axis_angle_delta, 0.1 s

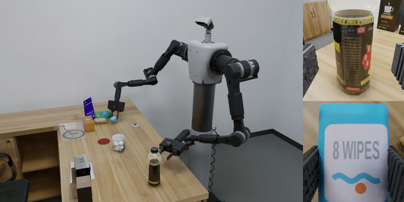R 600 -430 58, 26 29 -92, 74 -68 0, 45. L 491 398 132, 81 57 -14, 58 -82 1, 59. Camera 1035 1673 983, -32 -88 -34, -94 35 0

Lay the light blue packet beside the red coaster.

right position: 4.7 4.1 -0.9; rotation: 0.04 -0.04 -1.00 11.6; gripper: 3.4
left position: 0.0 0.0 0.0; rotation: 0.46 -0.11 -0.88 0.1; gripper: 5.8
